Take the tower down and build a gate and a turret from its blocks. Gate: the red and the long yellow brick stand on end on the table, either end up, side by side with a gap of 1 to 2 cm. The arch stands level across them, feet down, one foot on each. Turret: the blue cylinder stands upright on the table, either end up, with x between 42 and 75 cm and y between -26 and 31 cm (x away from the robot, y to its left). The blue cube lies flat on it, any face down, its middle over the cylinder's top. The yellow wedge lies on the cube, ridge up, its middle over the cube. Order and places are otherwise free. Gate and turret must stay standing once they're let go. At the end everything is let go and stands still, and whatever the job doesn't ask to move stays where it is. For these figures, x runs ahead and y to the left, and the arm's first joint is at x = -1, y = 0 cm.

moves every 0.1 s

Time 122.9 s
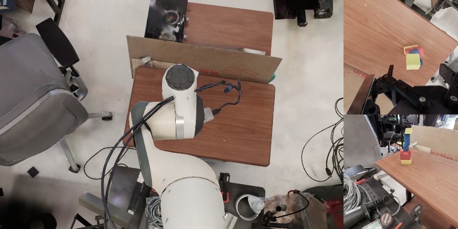C578 R511759309499600499408499460088e517634205

R501513501
R501514501
R501515501
R501514500
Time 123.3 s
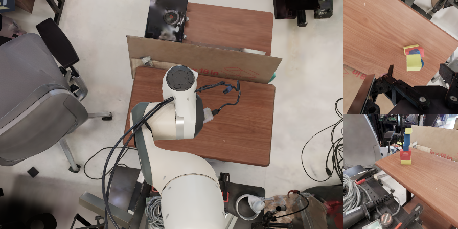C578 R511761309499600500408499460088e517634207

R501511500
R501508500
R502506500
R502505500
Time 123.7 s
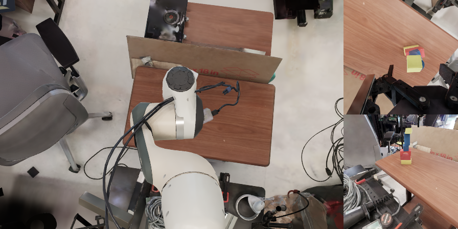C578 R511762309499600500408499460088e517635207

R502505500
R502504500
R502503500
hold
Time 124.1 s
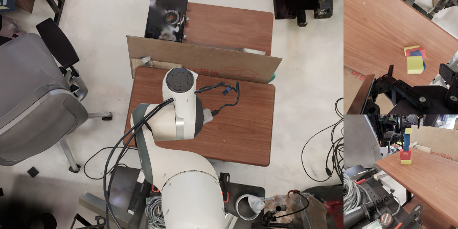C578 R511763309499600500409499460088e517635208

hold
hold
hold
hold
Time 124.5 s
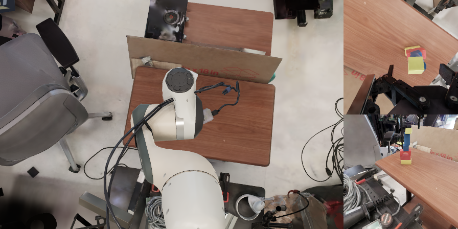C578 R512763309500600500409500459088e517635208

R499499500500500500460
R499499500500500500460
R499499500500500500460
R500499500500500500460
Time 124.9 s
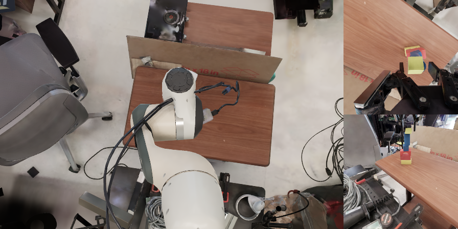C578 R512763309500600500409500459053e517635208

R500499500500500500460
R500499500500500500460
R500499500500500500467
R500499500500500500472
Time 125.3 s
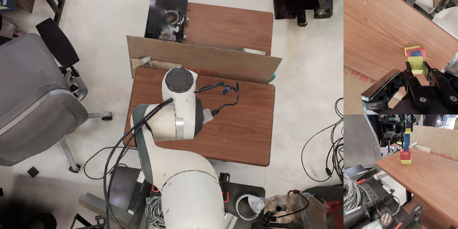C578 R512763309500600500409500459029e517635208

R500499500500500500472
R500499500500500500472
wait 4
R501486500500502500490
R501474500500504500490
R512471498500510500490
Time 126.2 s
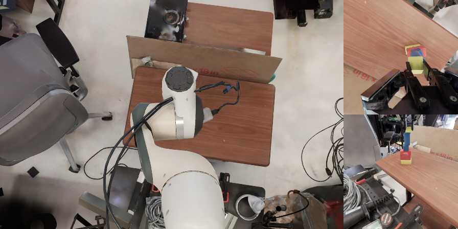C578 R512761311500600501408500461029e517635207

R522472493499516500490
R532490490499520500490
R536508488498522501490
R531518488498519501490
